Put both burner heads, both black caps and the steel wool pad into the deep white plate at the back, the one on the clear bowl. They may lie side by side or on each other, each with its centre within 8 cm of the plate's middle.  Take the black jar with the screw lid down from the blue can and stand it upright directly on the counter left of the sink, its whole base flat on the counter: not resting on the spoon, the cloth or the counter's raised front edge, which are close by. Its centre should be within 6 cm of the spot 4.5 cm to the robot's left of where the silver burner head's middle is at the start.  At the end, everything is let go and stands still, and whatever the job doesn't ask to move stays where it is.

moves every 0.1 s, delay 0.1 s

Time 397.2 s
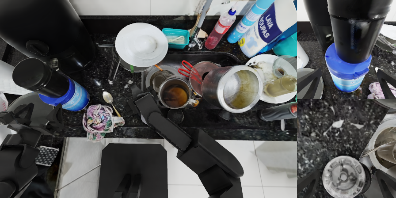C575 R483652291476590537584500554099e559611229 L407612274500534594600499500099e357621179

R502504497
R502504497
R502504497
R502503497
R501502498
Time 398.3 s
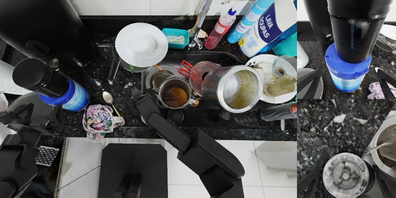C575 R484654289476590535584500555093e559611229 L407612274500534594600499500099e357621179

R500500501500500500472
R500499501501500500482
R500499501500500500482
R500499500500500500482
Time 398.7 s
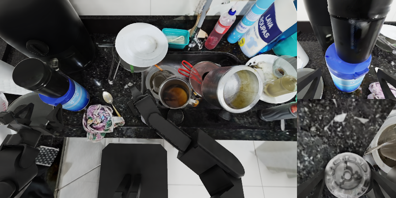C575 R484654289476591535584501555076e559610229 L407612274500534594600499500099e357621179

R500488501
R500477500
R499464504
R498453509503499502490
R499454519504501503490
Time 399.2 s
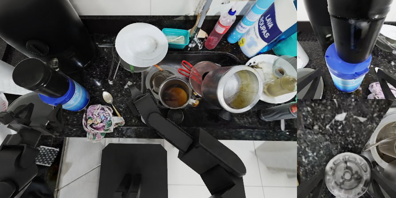C575 R484649288478592532584500555076e560609231 L407612274500534594600499500099e357621179

R501458527504503502490
R504465535503504502490e500474525
R504470541503505503490e499472527
R508476544503505500490
